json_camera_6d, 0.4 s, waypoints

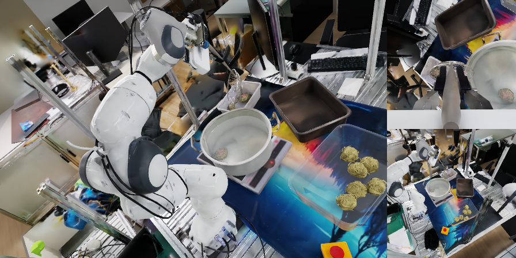R 103 -275 932, 77 20 61, 3 94 -35, 12. Camera 1006, -38 -65 -66
{"arm": {"position": [0.103, -0.275, 0.932], "rotation": [0.642, -0.284, -0.713, 0.028, 0.937, -0.348], "gripper": 0.012}}

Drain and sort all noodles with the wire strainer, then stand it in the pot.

{"arm": {"position": [0.116, -0.221, 0.887], "rotation": [0.729, -0.457, -0.510, 0.100, 0.808, -0.581], "gripper": 0.000}}
